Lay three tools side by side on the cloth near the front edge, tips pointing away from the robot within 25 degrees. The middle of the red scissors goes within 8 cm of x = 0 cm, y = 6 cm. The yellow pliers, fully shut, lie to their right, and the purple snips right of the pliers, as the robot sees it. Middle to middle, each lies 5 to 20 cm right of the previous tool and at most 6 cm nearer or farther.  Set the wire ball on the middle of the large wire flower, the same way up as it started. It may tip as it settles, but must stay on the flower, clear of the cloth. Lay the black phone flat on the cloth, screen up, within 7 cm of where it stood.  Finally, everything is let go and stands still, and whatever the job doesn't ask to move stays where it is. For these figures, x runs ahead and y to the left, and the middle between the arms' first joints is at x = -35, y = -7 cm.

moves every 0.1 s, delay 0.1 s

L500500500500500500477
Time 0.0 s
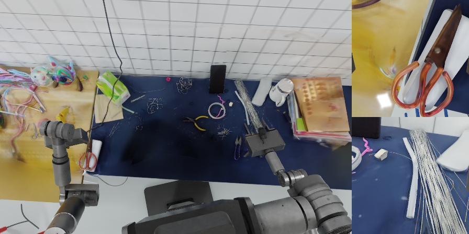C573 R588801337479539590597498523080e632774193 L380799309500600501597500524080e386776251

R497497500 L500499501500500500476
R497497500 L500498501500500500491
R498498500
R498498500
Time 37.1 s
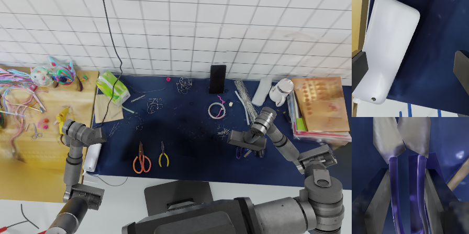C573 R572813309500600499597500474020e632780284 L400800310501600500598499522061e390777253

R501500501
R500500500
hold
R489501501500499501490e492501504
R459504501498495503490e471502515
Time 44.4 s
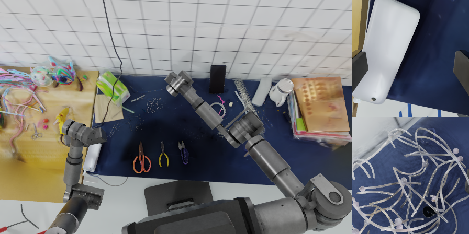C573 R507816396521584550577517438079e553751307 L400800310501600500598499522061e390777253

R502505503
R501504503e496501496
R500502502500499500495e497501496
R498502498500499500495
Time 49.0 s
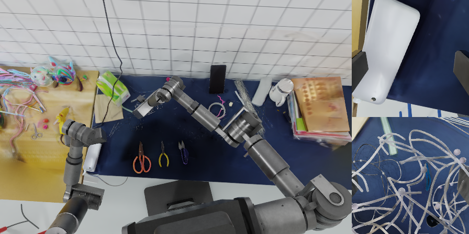C573 R449806355456589513560518578068e552750308 L400800310501600500598499522061e390777253

R481492477503482505500e500501500
R485493481503485505500e500501499
R488494484502489504500e500501499
R491496488501492502500e499499500
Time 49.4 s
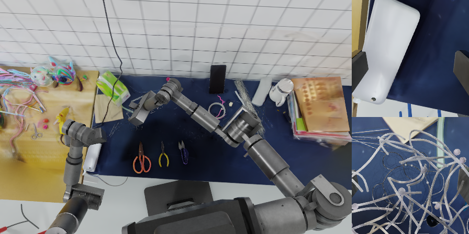C573 R441802346448585505537518591068e552750308 L400800310501600500598499522061e390777253

R495498493500495501500e499499500
R498499498e500500500
hold
hold
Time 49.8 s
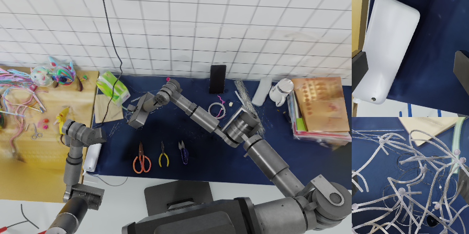C573 R440802344446584502531518593068e552750307 L400800310501600500598499522061e390777253

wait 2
R500505499
R500510499
R500513498
R500513498
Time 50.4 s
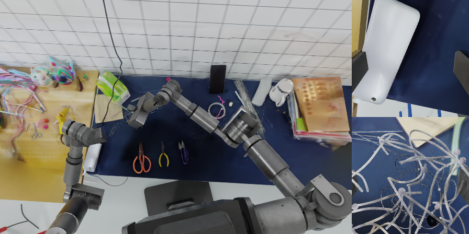C573 R439803344446584502531518593068e552750307 L400800310501600500598499522061e390777253

R501512499
R501511499e498508492
R500509499e497507491
R499507497
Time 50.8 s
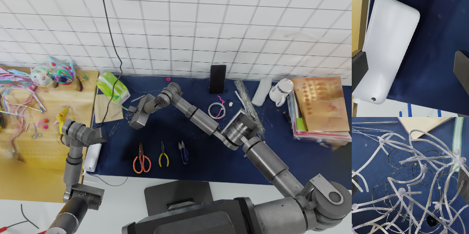C573 R440808344446584503531517593068e551752305 L400800310501600500598499522061e390777253

R500505499
R500504500
hold
hold
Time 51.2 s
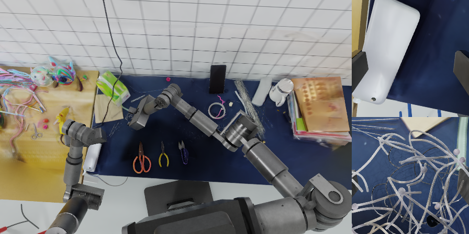C573 R440809344446584502531518593068e551753304 L400800310501600500598499522061e390777253

R500501500500500500514
R501501500500500500512
R500500500500500500505
R500500500
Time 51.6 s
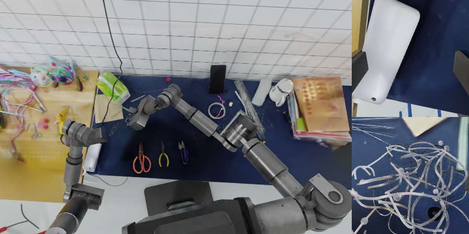C573 R440810343446584502531518593079e551753304 L400800310501600500598499522061e390777253

hold
hold
R501494500
R501488500
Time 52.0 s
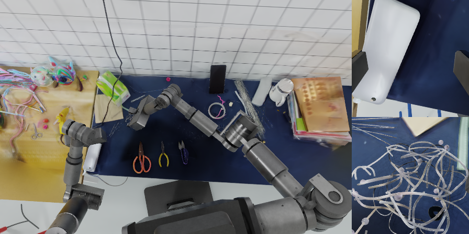C573 R440809343446584502531518593079e551753304 L400800310501600500598499522061e390777253

R501491501
R502491501
R503488501e499501498
R502485501e499501498
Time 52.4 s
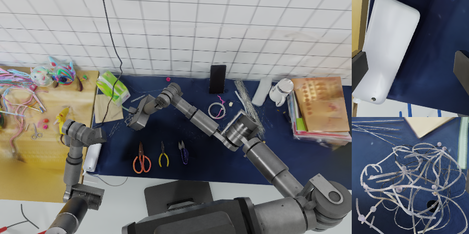C573 R441806343446584502531518593079e551753304 L400800310501600500598499522061e390777253

R500483500
R501489500
R502489501
R503487501
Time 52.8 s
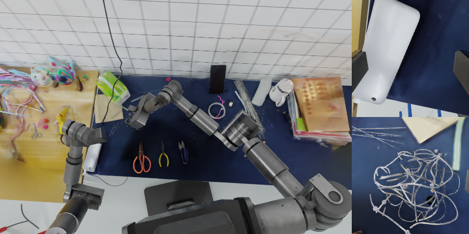C573 R441801343446584501531518593079e551753304 L400800310501600500598499522061e390777253

R502487501
R501492501
R501498501
hold
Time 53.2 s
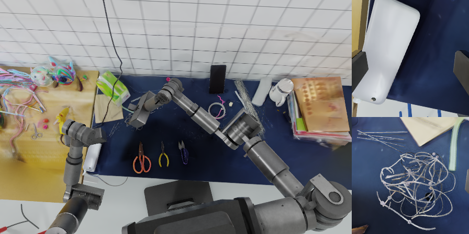C573 R442797343446584502531518593079e552752306 L400800310501600500598499522061e390777253

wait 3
R504495502501502500500
R508491503502504499500
R510490504503505499500
R510490505503505500500
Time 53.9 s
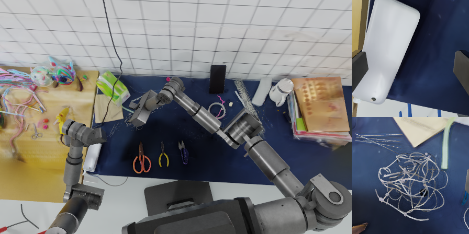C573 R444793344446584506535516592079e553752306 L400800310501600500598499522061e390777253

R506495503
R507497503502503499500
R511495504502505499500e503508495
R512494505503506499500e504509494
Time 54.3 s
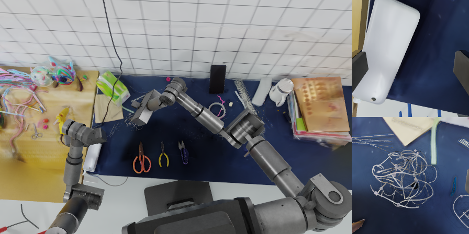C573 R447791346448584512541513591079e556754307 L400800310501600500598499522061e390777253

R511494504502506500500
R512494505503505499500
R510496504502504499500
R509498504502504500500
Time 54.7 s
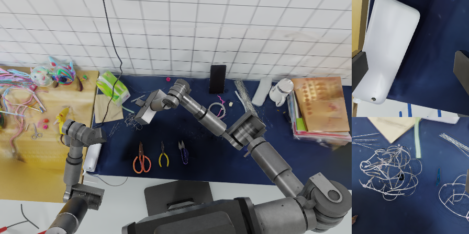C573 R452788348450584519548509587079e558757306 L400800310501600500598499522061e390777253

R512500505503506499500
R514501505503507499500e504510494
R514500505503506499500e504510493
R513500504502506499500
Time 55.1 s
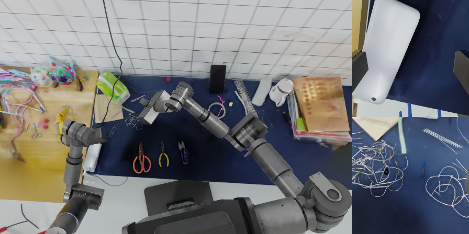C573 R457788350453584527556504583079e560759305 L400800310501600500598499522061e390777253

R513500504503506499500
R513500505503506499500
R514500505503506499500
R514500505503507499500
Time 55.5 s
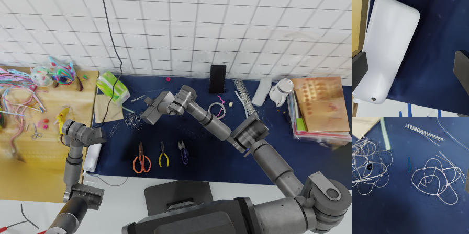C573 R463788352457584534563501577079e562762304 L400800310501600500598499522061e390777253

R513500505503506499500
R512500505503506499500
R513500505503506499500e503507494
R514500505503506499500e503507494
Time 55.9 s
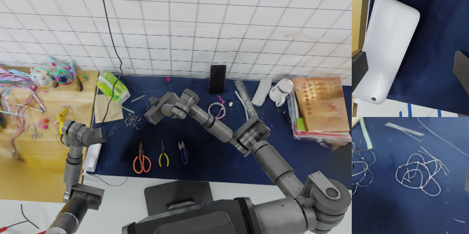C573 R468788355462583542570496571079e564764303 L400800310501600500598499522061e390777253

R513500504503507500500
R513500505503506499500
R513501505503506499500
R513500505503506499500
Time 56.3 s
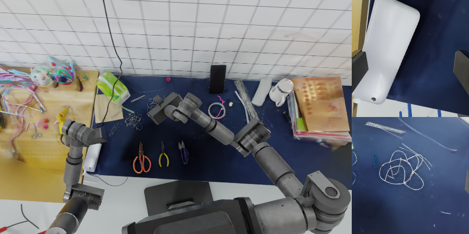C573 R474788357468581549577492563079e565766302 L400800310501600500598499522061e390777253

R514500504503506499500
R514500505503506499500
R514501505503506499500
R508501503502504499500
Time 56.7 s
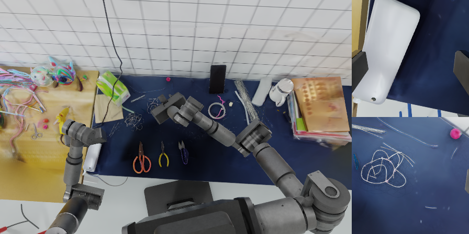C573 R480787359474579556582488556079e567767301 L400800310501600500598499522061e390777253

R507501503501504499500
R511501504502505499500
R513501505503506499500
R514502505503506499500
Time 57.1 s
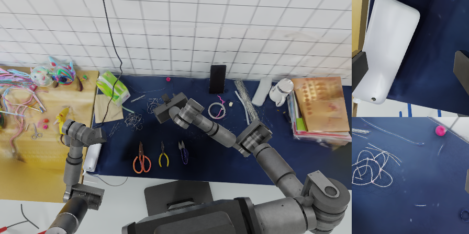C573 R484788361479577560586486549079e568768301 L400800310501600500598499522061e390777253

R513502505503506499500
R509501503502504500500
R509501503502504500500
R512502504502505499500
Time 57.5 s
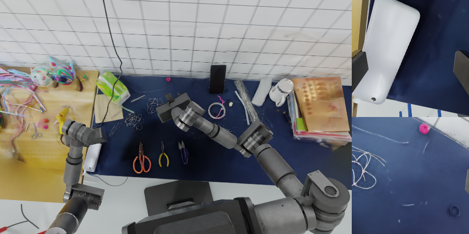C573 R489788363484575564589483542079e569769300 L400800310501600500598499522061e390777253

R514503504502505498500
R514502505503506499500
R513502505503506499500
R510502503502504499500
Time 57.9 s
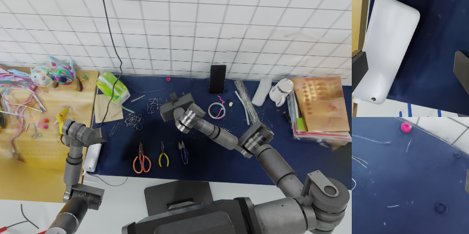C573 R494789365491573568592480533079e570770300 L400800310501600500598499522061e390777253

R510503504502504499500
R512503505502505499500
R513503505502506499500
R514503505503506499500
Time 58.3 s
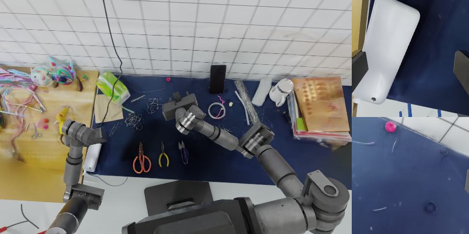C573 R499790367497571571594478526079e571771299 L400800310501600500598499522061e390777253

R513503504503506499500
R511503503502505499500
R511503504502504500500
R513503505502505500500
